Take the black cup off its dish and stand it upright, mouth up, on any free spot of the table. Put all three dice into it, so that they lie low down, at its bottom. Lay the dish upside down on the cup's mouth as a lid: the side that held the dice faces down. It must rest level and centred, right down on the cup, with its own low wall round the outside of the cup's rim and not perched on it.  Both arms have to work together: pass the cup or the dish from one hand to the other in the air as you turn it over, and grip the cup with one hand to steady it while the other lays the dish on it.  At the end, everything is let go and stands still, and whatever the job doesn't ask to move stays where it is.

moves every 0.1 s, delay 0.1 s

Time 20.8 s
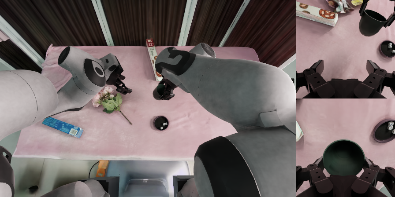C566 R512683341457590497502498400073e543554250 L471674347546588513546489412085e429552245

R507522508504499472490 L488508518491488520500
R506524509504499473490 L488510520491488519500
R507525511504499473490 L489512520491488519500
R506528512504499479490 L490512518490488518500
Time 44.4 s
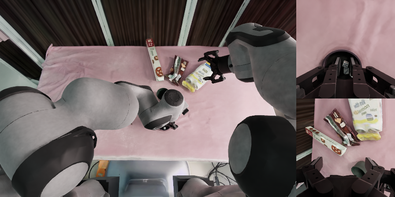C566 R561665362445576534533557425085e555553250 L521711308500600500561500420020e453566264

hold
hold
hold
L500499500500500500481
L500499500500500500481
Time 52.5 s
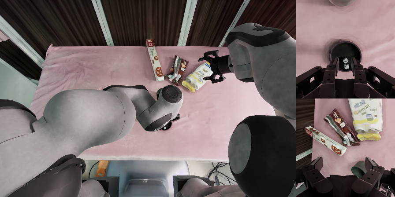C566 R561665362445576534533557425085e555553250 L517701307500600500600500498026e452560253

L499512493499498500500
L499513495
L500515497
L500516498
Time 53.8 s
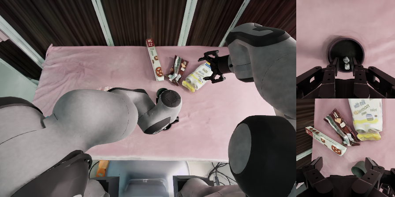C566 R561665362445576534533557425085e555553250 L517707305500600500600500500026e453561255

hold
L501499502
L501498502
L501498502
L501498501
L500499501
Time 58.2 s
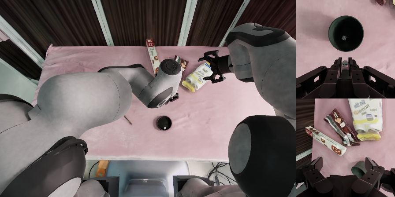C566 R561665362445576534533557425085e555553250 L517691332500600504600500503013e451562258

L501498523495500500490
L501499520495501499490
L501498517496501499490
L500496513496501499490
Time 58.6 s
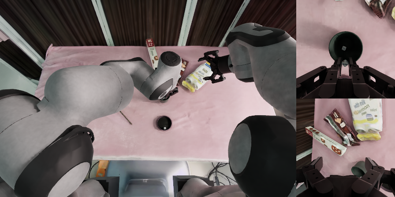C566 R561665362445576534533557425085e555553250 L517692340500600503600500504013e452565262

L500494510496501500490
L500493509496501500490
L500493509496501499490
L499494509497501499490
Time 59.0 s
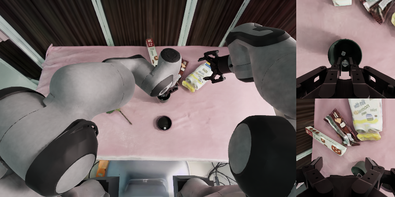C566 R561665362445576534533557425085e555553250 L517693343499600503600501504013e453567265

L498494507497501499490
L498494504496501499490
L499493501496501499490
L499492500496501500490
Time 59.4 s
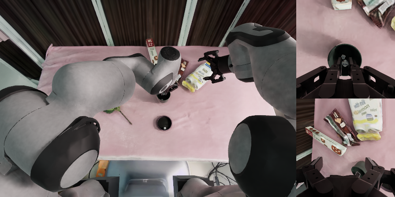C566 R561665362445576534533557425085e555553250 L517693345500600503600500505013e453568266

L499491499497501499490
L499491499497501499490
L499492499497501499490
L499494498
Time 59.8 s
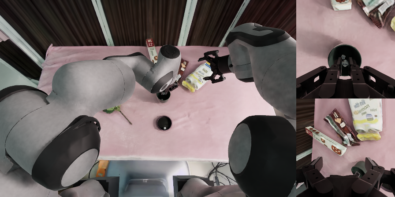C566 R561665362445576534533557425085e555553250 L517692346500600501600500504013e453568266

L500495497
L501497497
L500498497
L499498497
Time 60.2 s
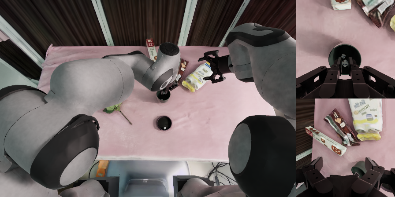C566 R561665362445576534533557425085e555553250 L517692345500600499600500503013e453568266

L499498498
L498498499
L498499499
L498499499
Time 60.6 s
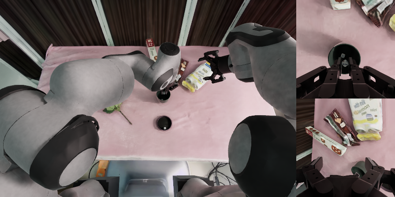C566 R561665362445576534533557425085e555553250 L517691345500600499600500503013e453568266

L498500498
L499501498
L499501498
L499501498
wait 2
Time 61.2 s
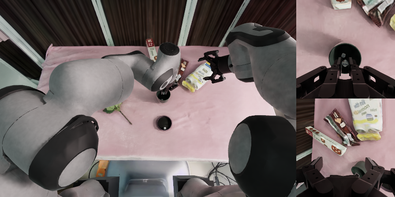C566 R561665362445576534533557425085e555553250 L517691345500600499600500503013e452568266

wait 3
L502506503
L503512505
L504520506
L505528508
L505531509
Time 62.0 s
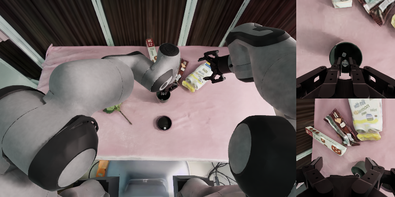C566 R561665362445576534533557425085e555553250 L517692344500600499600500503013e452568266

L505531510
L503523508
L501515506
L502509507502500501514
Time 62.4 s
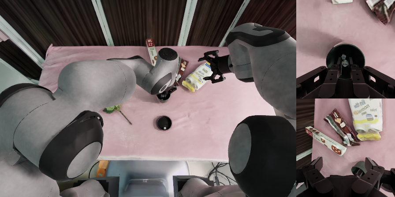C566 R561665362445576534533557425085e555553250 L517698344500600498600500504013e454570269

L502506507502501501506
L502506507502501501506
L502506507
L502506507
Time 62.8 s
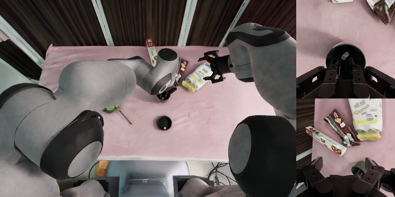C566 R561665362445576534533557425085e555553250 L516699344500600498600500504019e454571269

L502506507
L502506507
L503506506
L503504505
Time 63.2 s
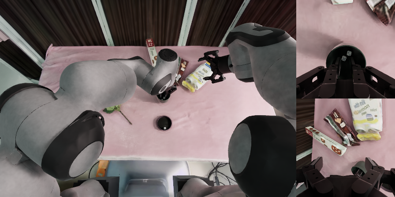C566 R561665362445576534533557425085e555553250 L516699344500600499600500503019e454571269

L503502504
L502500504
L501493502
L499487500
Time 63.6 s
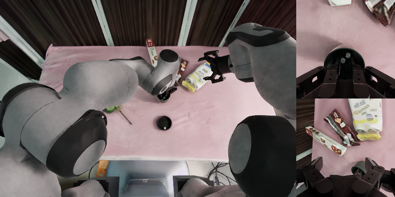C566 R561665362445576534533557425085e555553250 L517700346500600499600500502019e455572270

L498473497
L496460493
L494456477499499501500
L495456462
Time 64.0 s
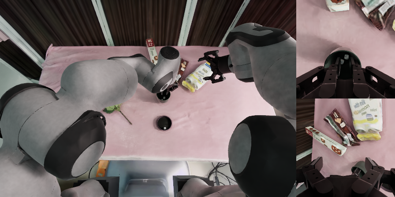C566 R561665362445576534533557425085e555553250 L518694348500600502600500502019e454570268

L495469446498498500500
L494483435497497500500
L492493431497497500500
L492503434497497500500
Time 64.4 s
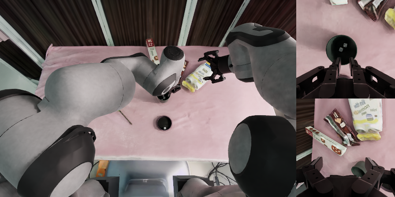C566 R561665362445576534533557425085e555553250 L519688338499600502600501503019e453564261

L492510438498497499500
L492514441499497498500
L492518443499497498500
L492519446499497499500
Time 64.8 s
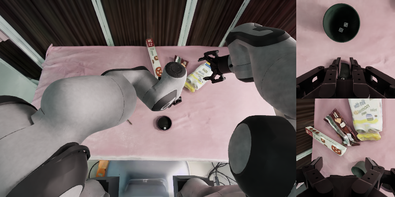C566 R561665362445576534533557425085e555553250 L520693324499600501600501504019e452561256

L492517450
L492511460
L492509467
L492508474
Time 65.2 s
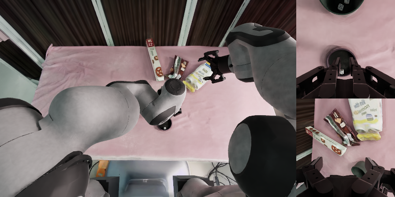C566 R561665362445576534533557425085e555553250 L520700312499600500600501506019e454561254

L491508478
L491507481
L492507483
L493507485
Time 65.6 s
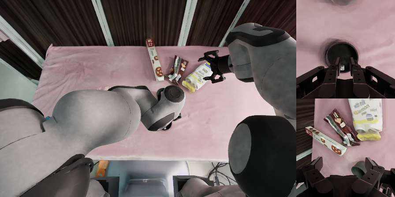C566 R561665362445576534533557425085e555553250 L520703308500600500600500506019e454561254

L493505487
L494507489
L494508491
L494510492
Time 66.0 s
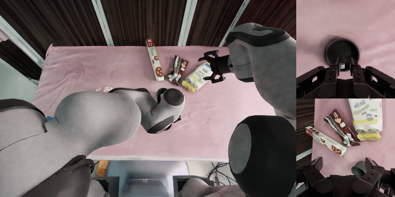C566 R561665362445576534533557425085e555553250 L519704306500600500600500506019e455561254

L493508493
L493506494
L493503494
L494502494
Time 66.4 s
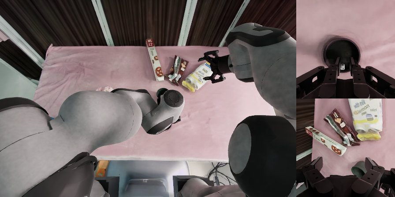C566 R561665362445576534533557425085e555553250 L519706306500600500600500506019e455562255

L494501494
L494501494
L494500495
L495499496
L497498498
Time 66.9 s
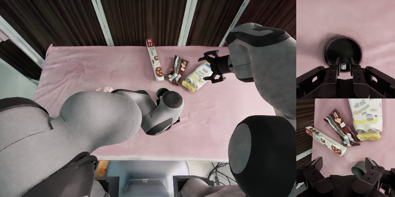C566 R561665362445576534533557425085e555553250 L518708304500600499600500507019e456562255

L498497499
L499496500
L499496500
L499496500
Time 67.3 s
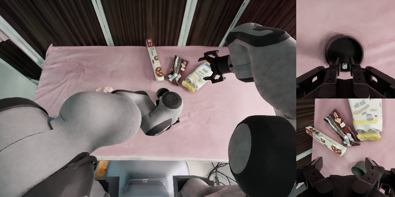C566 R561665362445576534533557425085e555553250 L518707304500600500600500507019e455562255

L499498499
hold
hold
hold
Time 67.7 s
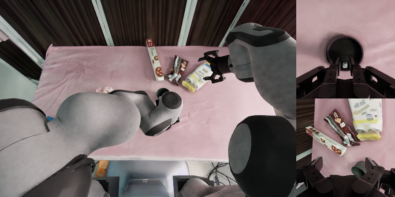C566 R561665362445576534533557425085e555553250 L518707304500600500600500507019e455561254

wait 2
L500504500
L500507500
L500510500
L501512501
L502512501
L503511502
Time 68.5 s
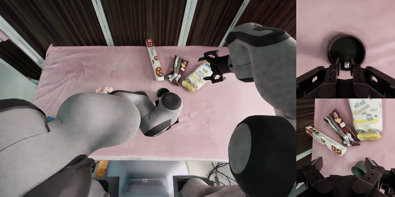C566 R561665362445576534533557425085e555553250 L517707304499600500600501507019e455561254

L504509500
L504508498
L505507496
L505506494
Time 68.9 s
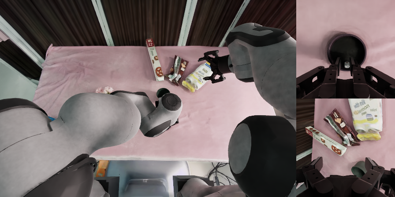C566 R561665362445576534533557425085e555553250 L517708303499600500600501507019e455562254

L504506496
L503505498
L502506501
L502508503
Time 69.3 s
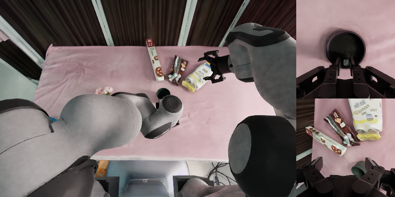C566 R561665362445576534533557425085e555553250 L517709301499600500600501507019e456562254

L502508503
L502507503
L503507502
L503507502
L503507502
L503507502
L503507502
L503505502
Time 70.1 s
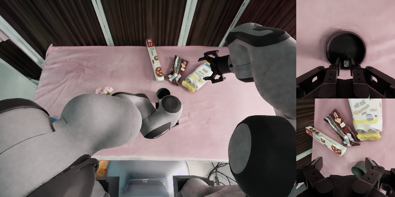C566 R561665362445576534533557425085e555553250 L517710302499600500600501507019e456562254

L503503502
L503501502
L503499503
L502499502
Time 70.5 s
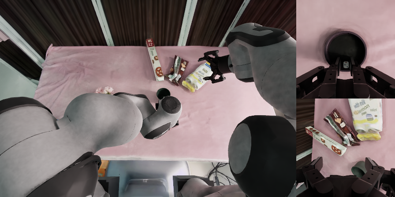C566 R561665362445576534533557425085e555553250 L517711302500600500600500507019e457563255

L501499502
hold
hold
hold
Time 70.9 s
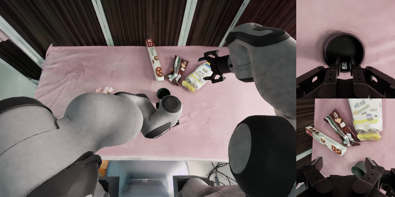C566 R561665362445576534533557425085e555553250 L518710302500600500600500507019e457563255

hold
L499500499500500500481
L499500499500500500481
L499500499500500500484
L499500499500500500491
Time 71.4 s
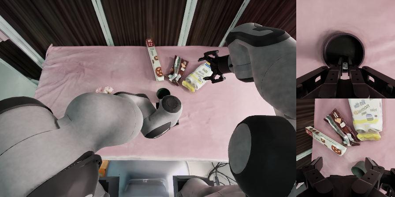C566 R561665362445576534533557425085e555553250 L518711302500600500600500507009e457563255

L499500499500500500491
L499500499500500500491
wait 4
L499495499
L498491498
L497480503500503500491
L496470508500506500491
L496462522500514500491
L496458535499519500491
L498460542499522499491
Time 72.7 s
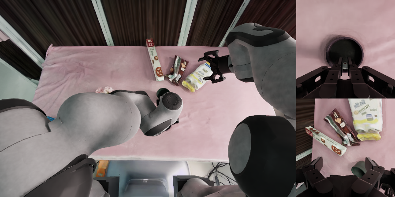C566 R561665362445576534533557425085e555553250 L517705306499600501600501499010e455561254

L500464544498523499491
L501473534497520499491
L503476532497520499491
L505477533497521499491
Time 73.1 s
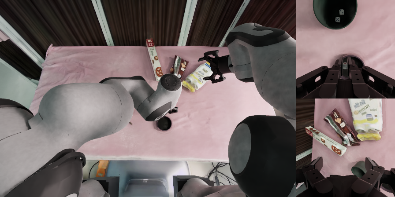C566 R561665362445576534533557425085e555553250 L516695320499600502597502475010e451560255

L507481528497519499491
L507486533497520498491
L507492534496520498491
L506496531496518498491
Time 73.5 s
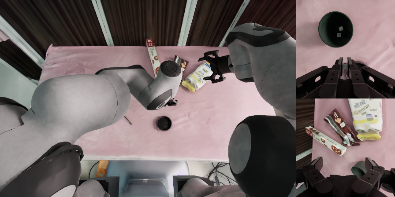C566 R561665362445576534533557425085e555553250 L515690329498600503591503459010e450561256

L506500529496516499491
L507502525497515499491
L508503521497514499491
L507502519497512499491
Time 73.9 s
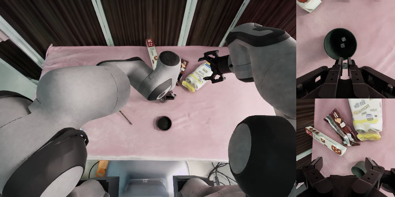C566 R561665362445576534533557425085e555553250 L515690337499600502584502446010e450563261

L506502516498510499491
L505500514498508499491
L504500513498508499491
L504499512498507499491
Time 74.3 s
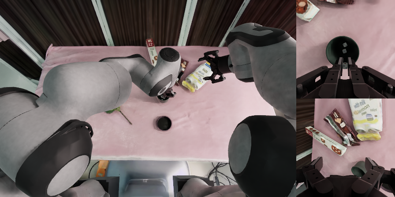C566 R561665362445576534533557425085e555553250 L516691341499600501579502439010e451566264

L504499512498507499491
L504499511498507499491
L504498508498505499491
L504498506498504499491
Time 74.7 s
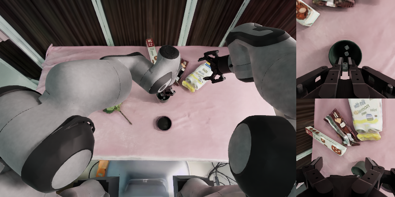C566 R561665362445576534533557425085e555553250 L516692344499600501576501435010e451567266

L504498504499503499491
L504497503499503499491
L504497502
L504497502
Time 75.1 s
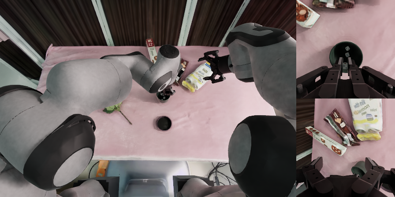C566 R561665362445576534533557425085e555553250 L516692344499600501575501434010e451567266

L502498502
L501499502
hold
hold
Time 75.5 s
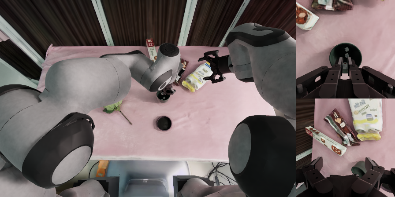C566 R561665362445576534533557425085e555553250 L517691345500600500574500433010e451568267

hold
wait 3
L501506502
L503512505
L504520506
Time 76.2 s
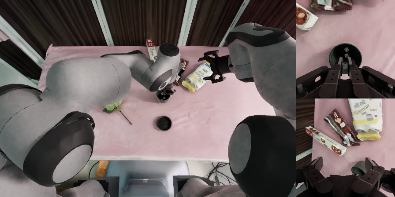C566 R561665362445576534533557425085e555553250 L517692345500600500574500432010e451569268

L504527508
L504528508
L504526508
L502517505
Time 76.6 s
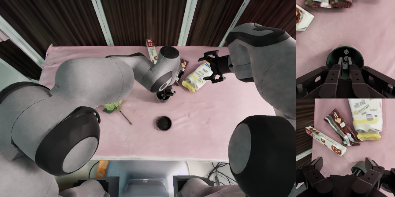C566 R561665362445576534533557425085e555553250 L517698345499600498573499432010e452571271

L500508502
L500501502503499500514
L500498503503499500506
L500498503503499500506
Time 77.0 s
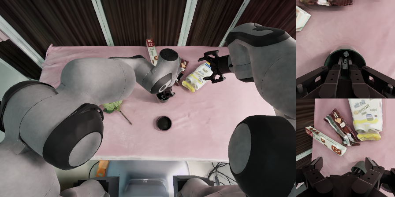C566 R561665362445576534533557425085e555553250 L517701345500600497573498432014e452573273

L500498503503499500500
L500498503503499500500
L500499503503499500500
L500499502503499500500
